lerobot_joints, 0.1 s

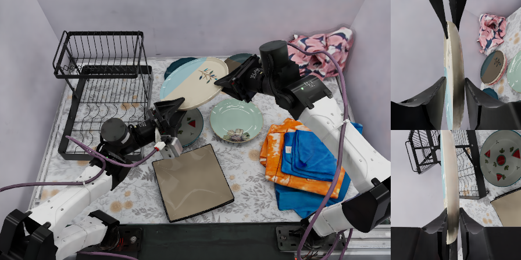R joints 30 83 88 -36 -10 73, 334 -37 343, 65 57 -51, -23 -49 -84, 14. L joints -29 59 32 38 36 57, 279 66 319, 43 -89 15, -34 -31 -89, 26. Camera -185 18 964, 52 2 -86, 0 -100 -2
{"right_j1.pos": 29.7, "right_j2.pos": 83.1, "right_j3.pos": 88.1, "right_j4.pos": -36.2, "right_j5.pos": -10.1, "right_j6.pos": 72.6, "right_grip.pos": 15, "left_j1.pos": -29.0, "left_j2.pos": 59.2, "left_j3.pos": 31.8, "left_j4.pos": 37.7, "left_j5.pos": 35.5, "left_j6.pos": 57.0, "left_grip.pos": 28}

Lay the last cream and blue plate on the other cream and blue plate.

{"right_j1.pos": 30.1, "right_j2.pos": 84.7, "right_j3.pos": 91.7, "right_j4.pos": -38.2, "right_j5.pos": -9.3, "right_j6.pos": 71.9, "right_grip.pos": 0, "left_j1.pos": -29.6, "left_j2.pos": 59.5, "left_j3.pos": 29.8, "left_j4.pos": 36.2, "left_j5.pos": 32.8, "left_j6.pos": 57.1, "left_grip.pos": 52}
